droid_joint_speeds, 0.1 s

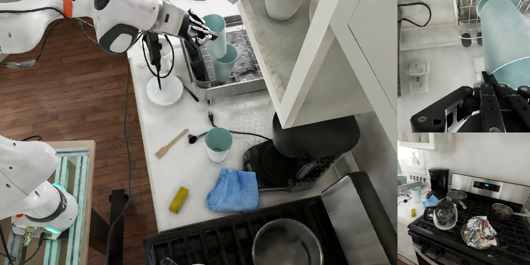R joints -45 -38 75 -124 38 160 9, 556 374 352, 76 17 -62, -13 99 11, 2. Camera 473 -337 1136, 3 45 -89, 100 -6 0

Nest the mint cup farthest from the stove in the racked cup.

[-0.14, -0.11, 0.09, 0.11, -0.01, -0.09, 0.13, 1.00]
